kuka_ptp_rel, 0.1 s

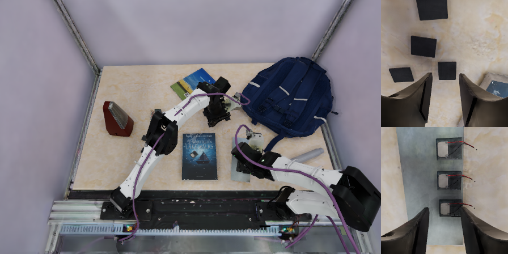R joints 48 66 28 -29 27 51, 181 -178 29, 55 -3 -84, -13 -99 -4, 39. L joints -41 149 139 -65 9 32, 401 -48 29, 8 -28 -95, -96 -27 0, 36. Camera -156 21 970, 49 3 -87, 1 -100 -3

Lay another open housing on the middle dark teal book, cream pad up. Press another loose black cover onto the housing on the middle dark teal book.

R: PTP_REL {A1 0.29, A2 1.11, A3 0.06, A4 -0.09, A5 0.20, A6 0.27}
R: GRIP(39.2)
L: PTP_REL {A1 0.03, A2 0.74, A3 0.75, A4 -0.56, A5 0.11, A6 0.26}
L: GRIP(36.2)
